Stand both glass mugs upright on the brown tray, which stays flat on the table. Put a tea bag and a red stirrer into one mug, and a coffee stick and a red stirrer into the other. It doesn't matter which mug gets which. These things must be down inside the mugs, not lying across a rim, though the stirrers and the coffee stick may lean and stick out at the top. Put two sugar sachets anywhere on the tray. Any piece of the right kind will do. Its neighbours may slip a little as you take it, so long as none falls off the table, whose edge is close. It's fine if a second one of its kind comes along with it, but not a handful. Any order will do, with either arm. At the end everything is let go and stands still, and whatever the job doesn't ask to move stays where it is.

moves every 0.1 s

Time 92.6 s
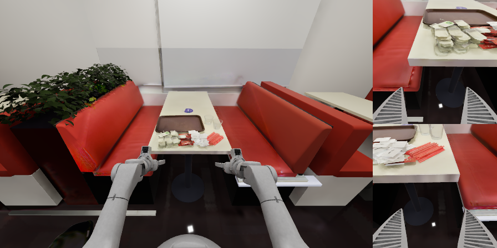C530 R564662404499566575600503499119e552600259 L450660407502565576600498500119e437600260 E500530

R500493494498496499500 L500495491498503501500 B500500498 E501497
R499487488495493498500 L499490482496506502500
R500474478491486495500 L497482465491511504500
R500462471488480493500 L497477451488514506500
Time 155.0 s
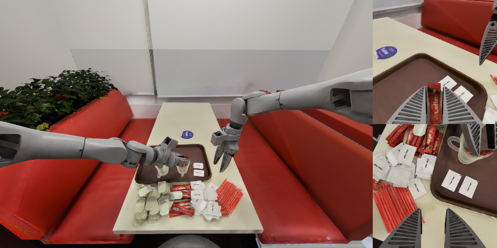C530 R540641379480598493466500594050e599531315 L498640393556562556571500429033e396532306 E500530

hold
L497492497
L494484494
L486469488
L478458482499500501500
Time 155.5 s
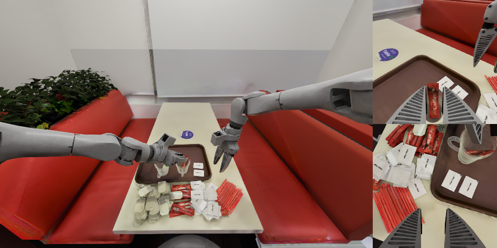C530 R540641379480598493466500594050e599531315 L495632389556563555570500429033e391527301 E500530

L464459474495501505500
L453466468492502509500
R503501491501495498462 L444479465490502512500
R505502482502491497462e509485495 L441489463489502513500
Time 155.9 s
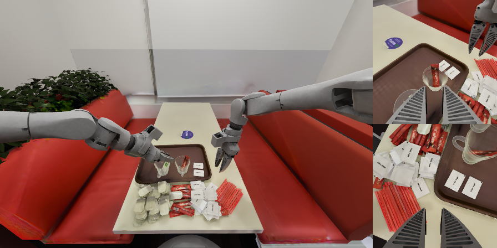C530 R541642376483598492462501593020e600530314 L476623374548576544568500426033e382516286 E500530

R509502466505483495481e517478489 L441496462489502513500
R510500455507476493500 L442499462489502513500
R510502449507475492500 L447501466490502512500
R511504450507476492500 L453500470491502511500
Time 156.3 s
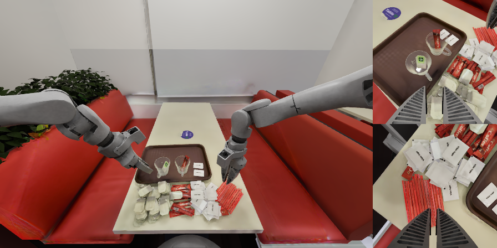C530 R546645356496600497435500576011e607522309 L453624358534590529565500424033e378512276 E500530

R506512468504484495500 L468500479494501508500
R500520485502492498500e502510498 L481499488496500505500
R500520495502497499500e500514501 L492499495
R499517494 L497498500e499503497
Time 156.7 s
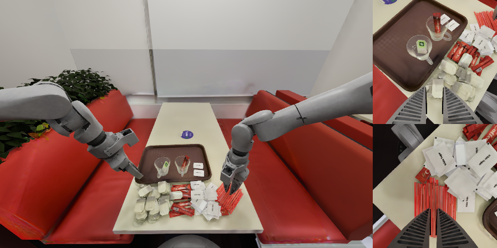C530 R547651350500600500427500568011e609523308 L446623354528593524565501424033e378511274 E500530

R499508499 L500498502
R500504499 L500507493
L501503496
hold
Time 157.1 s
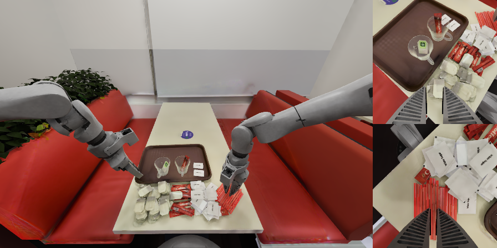C530 R547652350500600500427500568011e609524308 L446624354528593524565500424033e378512274 E500530

hold
hold
hold
hold
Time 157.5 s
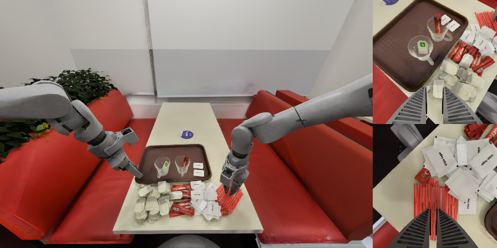C530 R547652350500600500427500568011e609524308 L446624354528593524565500424033e378512274 E500530

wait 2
R500501500
R500502500
R500505501499499500500
R500506501
R498505499
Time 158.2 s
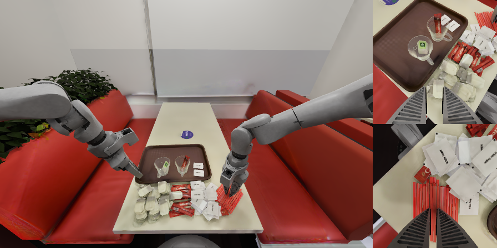C530 R548654350500600499426500568011e608525308 L446624354528593524565500424033e378512274 E500530

R498504499
R498504500
R498503500
R498502500500499500500
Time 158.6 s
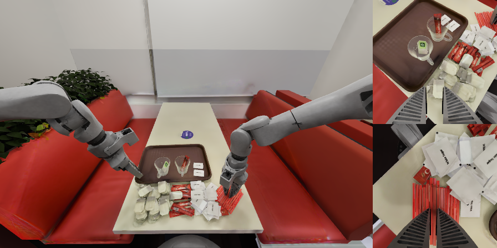C530 R548656350500600499426501567011e608526309 L446624354528593524565500424033e378512274 E500530

R499502500
hold
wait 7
R498500500500499500495
R498500500500499500495
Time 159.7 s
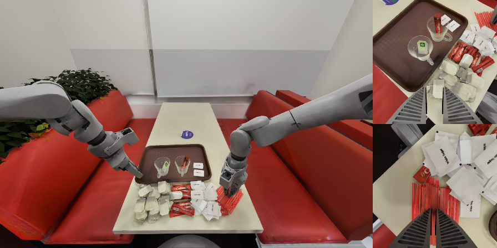C531 R546656350500600500425501566006e606526309 L445623353528593524565500424033e376512273 E500530

hold
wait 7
R499496500
R499493500
R500485500
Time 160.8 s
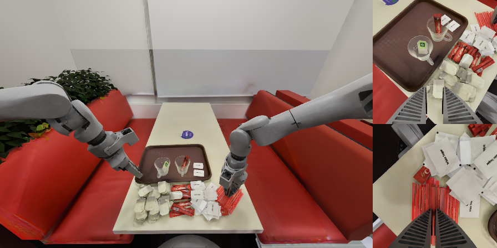C531 R546655350501600500425501566005e606525309 L445623353528593524565500424033e376512273 E500530

R500478500
R499476500
R498477501
R498482501
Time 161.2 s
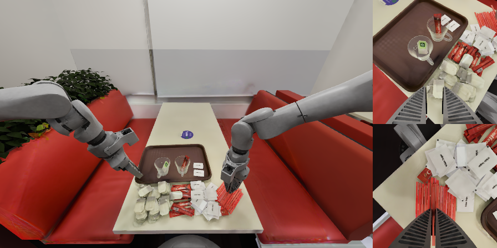C531 R546648350501600500425501566005e608521308 L445623353528593524565500424033e376512273 E500530

R499488501
R499493500
R498496499
R498497499
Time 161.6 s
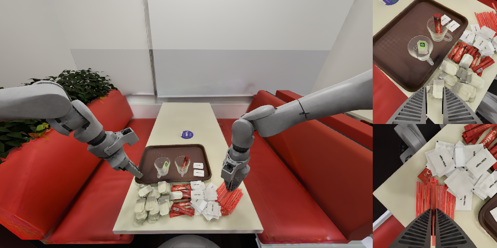C531 R546646350501600500425501566005e608520308 L445623353528593524565500424033e376512273 E500530

R499497499
R499497499
R499497499
R499498500
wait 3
R492497503500503503500
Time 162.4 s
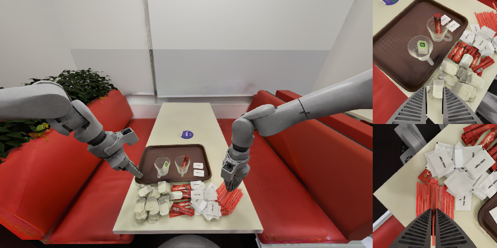C531 R545645350500600499425500566005e608520308 L445623353528593524565500424033e376512273 E500530

R484494506499505505500
R470490512497509509500
R458489515496512512500
R454489517496514512500
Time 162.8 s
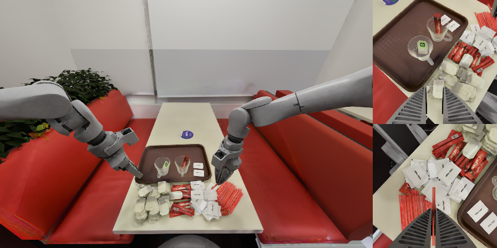C531 R531639355485599496436493576005e606522309 L445623353528593524565500424033e376512273 E500530

R454489516495514512500
R454489517495514512500
R454490517495514513500e490520507
R454490517496514513500e490522507
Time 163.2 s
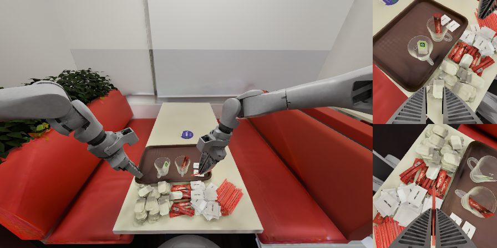C531 R511631363465594495454488588005e602527313 L445623353528593524565500424033e376512273 E500530

R456492515495514512500
R455491515494514512500
R454490516495514512500
R454492516495514512500
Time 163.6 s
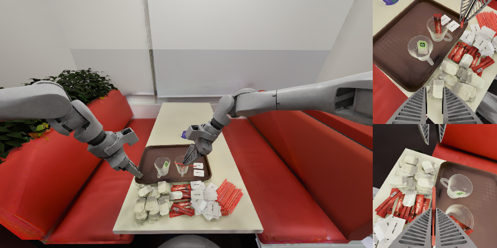C531 R491624370447585497475488596005e597534316 L445623353528593524565500424033e376512273 E500530

R453492516495514512500
R453495516495515513500e485527504
R453497516495514513500e484530502
R455504513493514512500
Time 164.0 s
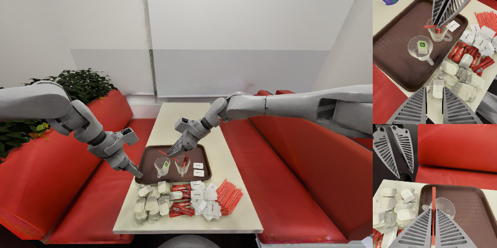C531 R471618379431573505498491600005e591543317 L445623353528593524565500424033e376512273 E500530

R453505513494514512500
R456512512495513511500
R460520510495511510500
R475530504496506506500
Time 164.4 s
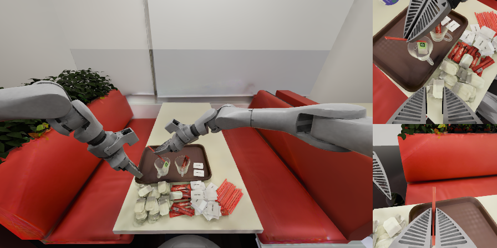C531 R455622385423562513516499599005e583553317 L445623353528593524565500424033e376512273 E500530

R489537498498502502500e487530492
R497535497e491525492
R499532494
R499523496
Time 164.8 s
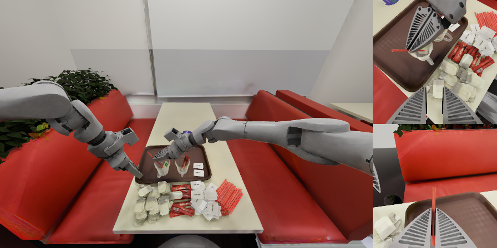C531 R454632385422561514518500598005e580561315 L445623353528593524565500424033e376512273 E500530

R500517496
R500510496500500500511
R500507497500500500511
R500505498500500499507
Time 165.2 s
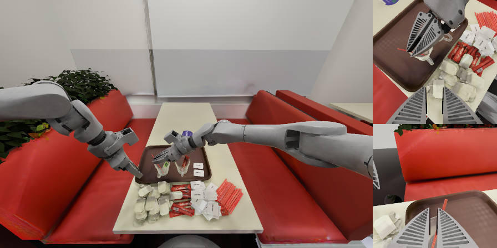C531 R453634385421560514517500598014e579563315 L445623353528593524565500424033e376512273 E500530

R501505499
R502505499
R501504499
R501504499
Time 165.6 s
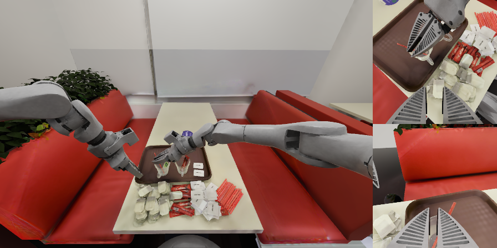C531 R453635385422561514517500598015e579563315 L445623353528593524565500424033e376512273 E500530

R501503500
hold
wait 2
R504493499
R508486498
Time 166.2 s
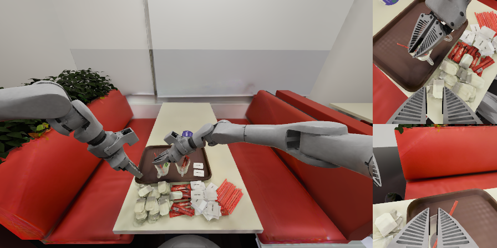C531 R454635383422562513517500599015e581561315 L445623353528593524565500424033e376512273 E500530

R518470499500499500500
R525457499501499499500
R540464493503493494485
R552477486505487488485
